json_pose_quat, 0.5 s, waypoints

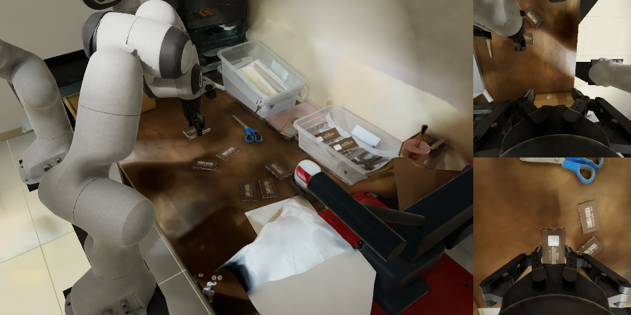R 443 127 76, 5 -1 -100, -1 -100 1, 47. L 324 303 295, -3 0 -100, -100 -1 3, 85. Camera -43 -869 886, 42 63 -65, 83 -56 0
{"right": {"position": [0.443, 0.127, 0.076], "rotation": [0.005, 1.000, -0.003, 0.023], "gripper": 0.047}, "left": {"position": [0.324, 0.303, 0.295], "rotation": [0.013, 0.712, -0.702, -0.010], "gripper": 0.085}}

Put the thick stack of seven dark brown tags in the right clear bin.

{"right": {"position": [0.483, 0.081, 0.146], "rotation": [0.003, 1.000, -0.002, 0.031], "gripper": 0.007}}
